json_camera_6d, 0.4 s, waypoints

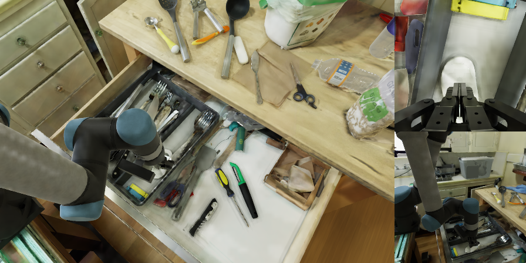R -124 104 795, 2 41 91, -91 -36 18, 1. Camera 612, 1 -45 -89
{"arm": {"position": [-0.124, 0.104, 0.795], "rotation": [-0.405, 0.838, -0.365, -0.914, -0.363, 0.181], "gripper": 0.001}}

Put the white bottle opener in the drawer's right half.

{"arm": {"position": [-0.120, 0.109, 0.815], "rotation": [-0.388, 0.852, -0.352, -0.921, -0.348, 0.173], "gripper": 0.000}}
